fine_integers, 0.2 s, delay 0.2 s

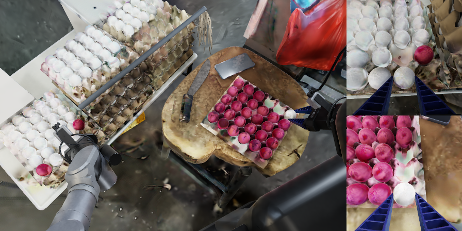R 248 -319 162, 60 30 -74, 45 -89 0, 42. L 523 463 150, 70 27 -66, 36 -93 0, 44. Camera 128 256 984, 36 -18 -91, -44 -90 0
24789,-31916,16248,-27102,-6460,-10408,4185,52294,46266,15047,-26888,-5025,-12199,4365

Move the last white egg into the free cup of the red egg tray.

24828,-31888,16839,-27093,-6444,-10423,3592,52314,46318,15075,-26869,-5025,-12185,5564
